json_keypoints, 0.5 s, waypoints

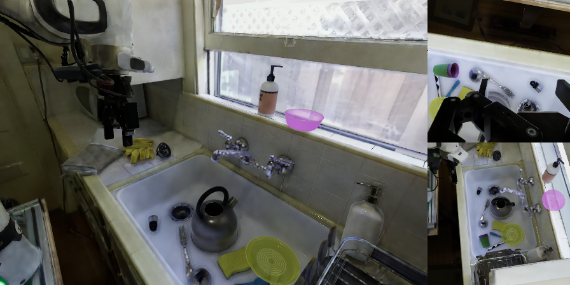R 295 -31 310, -19 -16 -97, -19 97 -12, 87. Camera 173 -534 559, 58 67 -47, 76 -65 1
{"arm": {"points": [317.8, -11.7, 426.4, 305.6, -82.9, 316.7, 285.2, 21.4, 303.5]}}

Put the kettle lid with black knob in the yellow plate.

{"arm": {"points": [351.5, -85.5, 297.8, 336.2, -143.3, 183.9, 330.0, -51.4, 175.7]}}
